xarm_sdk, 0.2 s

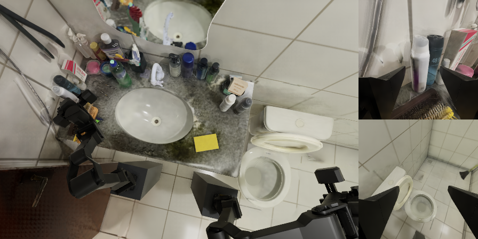R 158 -513 280, 35 -67 -66, -88 -47 1, 86. L 289 531 115, 52 81 -26, 84 -54 1, 61. Camera 148 9 927, 19 4 -98, 22 -98 0
right.set_servo_cartesian([158.3, -512.5, 280.0, 179.2, -49.1, -61.4])
right.set_gripper_position(850)
left.set_servo_cartesian([289.4, 530.9, 115.3, 177.4, -75.0, 60.1])
left.set_gripper_position(606)

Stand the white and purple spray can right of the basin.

right.set_servo_cartesian([158.2, -512.4, 280.0, 179.2, -49.1, -61.4])
left.set_servo_cartesian([302.4, 552.4, 110.1, 176.2, -75.3, 61.4])
left.set_gripper_position(620)
